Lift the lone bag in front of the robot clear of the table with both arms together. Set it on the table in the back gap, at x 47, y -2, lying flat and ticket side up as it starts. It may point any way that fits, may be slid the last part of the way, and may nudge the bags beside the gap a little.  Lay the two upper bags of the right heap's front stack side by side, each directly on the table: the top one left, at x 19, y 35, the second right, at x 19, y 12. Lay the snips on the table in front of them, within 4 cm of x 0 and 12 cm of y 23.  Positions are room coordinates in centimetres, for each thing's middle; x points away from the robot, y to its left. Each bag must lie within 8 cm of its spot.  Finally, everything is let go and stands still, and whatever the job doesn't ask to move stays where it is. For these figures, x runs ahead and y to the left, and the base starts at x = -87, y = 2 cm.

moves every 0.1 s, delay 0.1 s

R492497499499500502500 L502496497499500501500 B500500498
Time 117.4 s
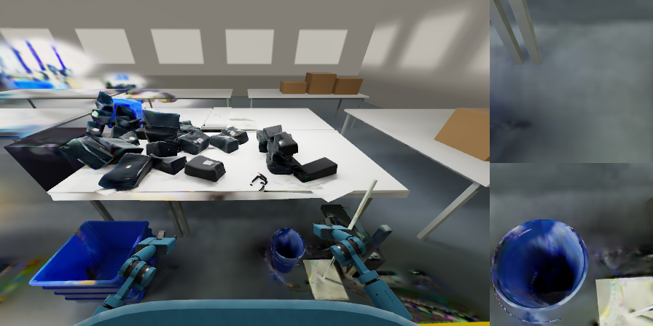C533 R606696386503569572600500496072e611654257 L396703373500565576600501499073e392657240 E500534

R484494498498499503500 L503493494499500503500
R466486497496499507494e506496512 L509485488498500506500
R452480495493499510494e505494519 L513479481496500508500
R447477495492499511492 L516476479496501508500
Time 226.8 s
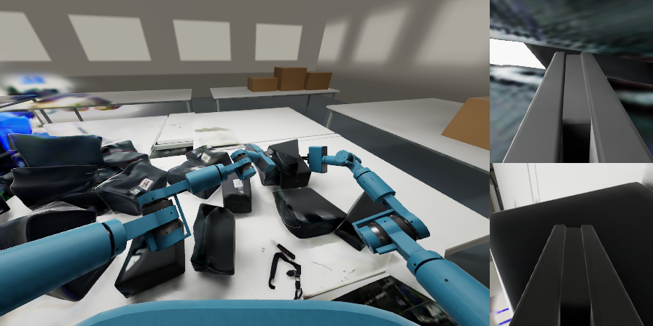C534 R583628454456542579508590456000e616604318 L532614426553549569559537428000e436586323 E500534

L498501493
L497501493
L498501493
L498501493
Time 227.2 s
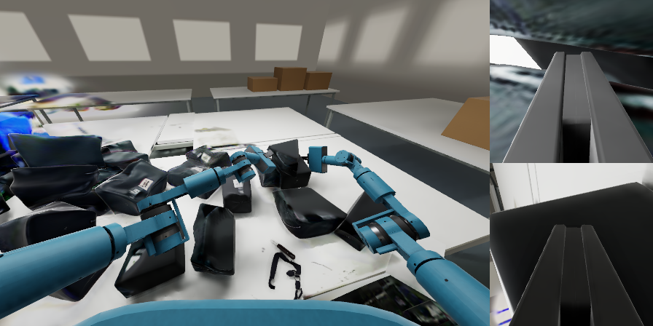C534 R583628454456542579508590456000e616604318 L532614423553549569559537428000e434590323 E500534

L498501493e497512497
L499501496e499510497
L500501497
hold
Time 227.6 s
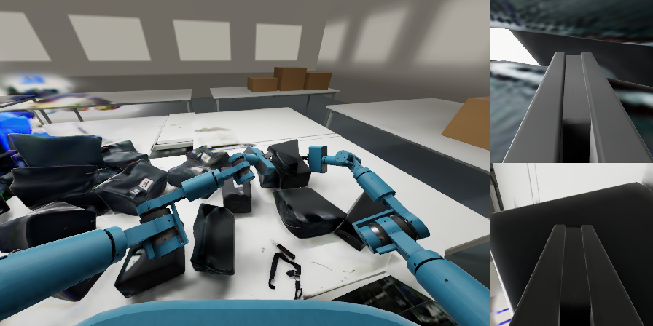C534 R583628454456542579508590456000e616604318 L531614421553549569559537428000e433593322 E500534

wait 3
L499501501
L498500501
L497500503
L495501504
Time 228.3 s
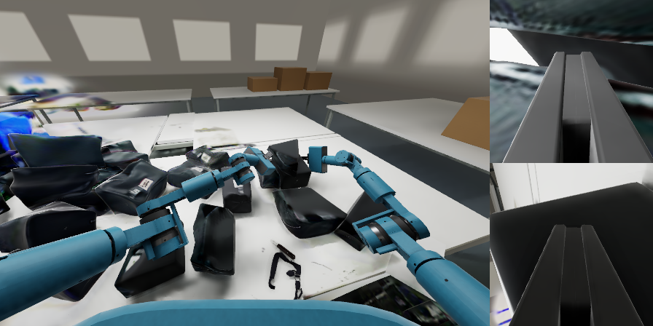C534 R583628454456542579508590456000e616604318 L531614421553549568559537428000e433593322 E500534

L494501505
L494500506
L493500506
L493500505
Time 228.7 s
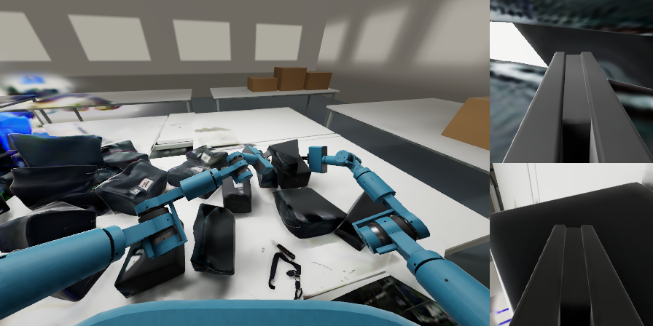C534 R583628454456542579508590456000e616604318 L528614423553550568559537428000e432592323 E500534

L494501505
L495501505
L496501504
L497500502
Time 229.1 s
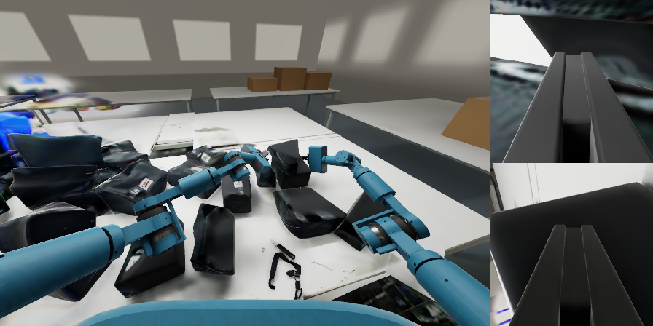C534 R583628454456542579508590456000e616604318 L526614425553550569559537428000e430592323 E500534

hold
hold
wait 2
R502499500 L500499500501501501500
R504498499 L500497500
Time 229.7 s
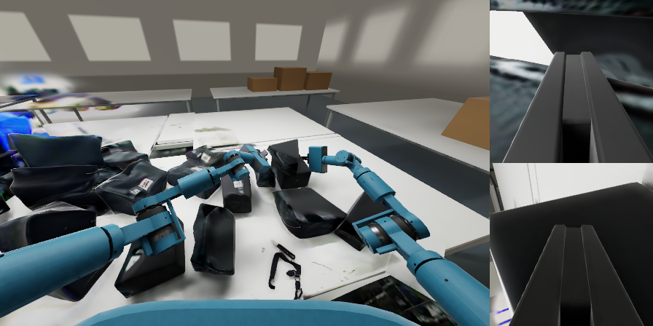C534 R583628454456543579508590456000e617604318 L526614425553550569558537428000e430591324 E500534

R509495496500500501500 L500493500502501502500
R513492494 L501490499503502503500
R511486489498497502500 L502491499502502502500
R509482483495495502500 L502493498502502501500
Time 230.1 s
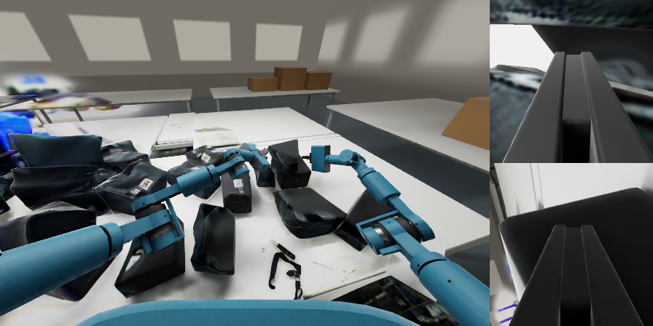C534 R586626451454544577508589454000e621603317 L526611425553549569556541428000e430590324 E500534

R508477479494494503500 L504496497
R504474476493493503500 L505498497
R501475476494493503500 L505498497501500501500
R499478478495494503500 L505498498e506504496
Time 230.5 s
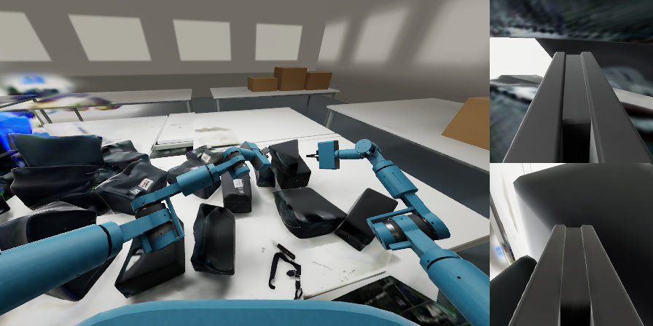C534 R588616440444549567509584447000e627600316 L527609424553548569555543428000e430590324 E500534

R496484480496496503500 L505499498e506504496
R492488481497497502500 L506500498
R487494483e499511496 L505501498
R485498485e496515495 L505501499
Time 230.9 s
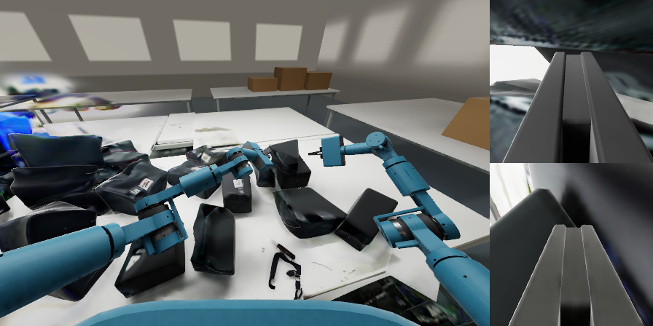C534 R585609433440550563509582443000e630601315 L529609423553549569554543428000e433590323 E500534

R481500485 L504501500
R481501486 L505501499
R482502486 L505501499
R483502486 L504500499
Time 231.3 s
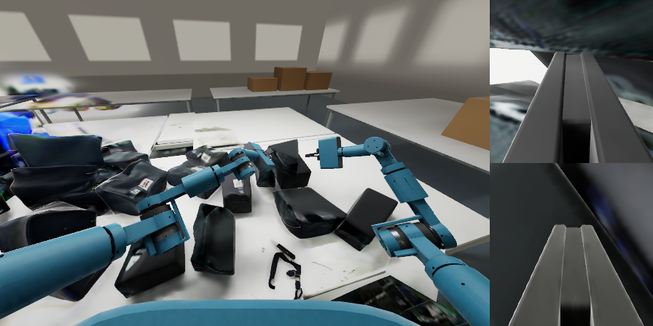C534 R578609427440549563508582443000e630606313 L531610423553549569554543428000e434590323 E500534

R487502490 L503500500
R492501494 L502500500
R497501498e494503501
R499501500e494502502
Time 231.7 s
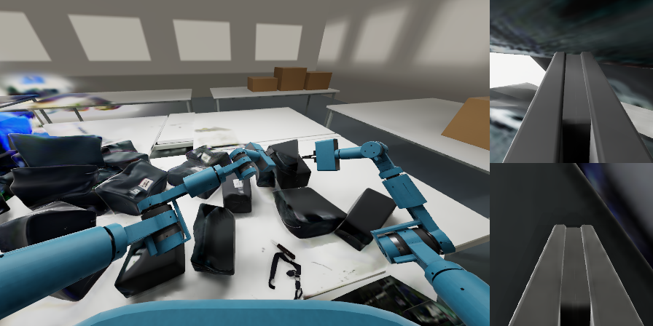C534 R574609424440550563509582443000e629609311 L532610423553549569554543428000e435589322 E500534

hold
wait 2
R499501500 L501501500
R498501500 L502500500
R496501500 L503500500
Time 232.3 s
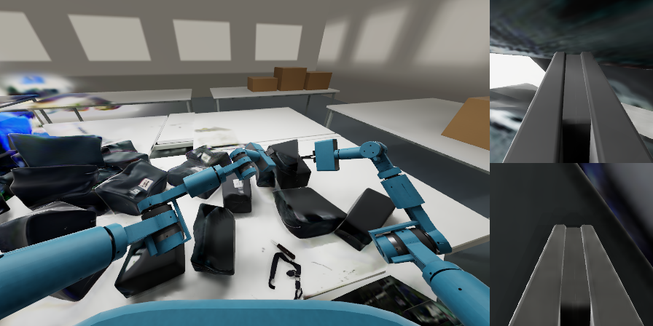C534 R573609424440550562509582443000e628610311 L532610423553549569554543428000e435589322 E500534

R494501501 L504500500
R493501502 L504500501
R492501502 L504499501
R493501501 L504499501
